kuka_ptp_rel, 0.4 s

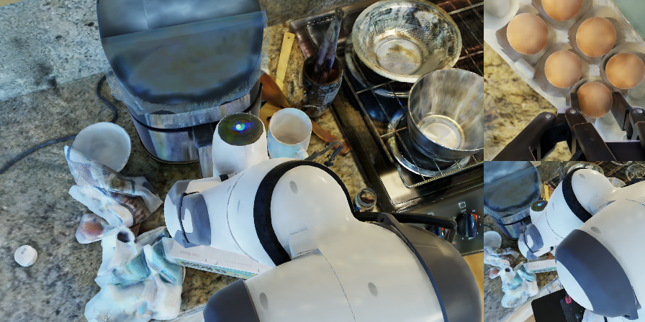R joints 23 7 -8 -150 7 152 -24, 392 114 46, -9 3 -100, -53 84 8, 36. Camera 57 113 1070, 42 -1 -91, -3 -100 0

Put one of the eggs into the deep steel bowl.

PTP_REL {A1 0.16, A2 -4.64, A3 -0.53, A4 -0.08, A5 -1.98, A6 -4.41, A7 1.58}
GRIP(36.3)
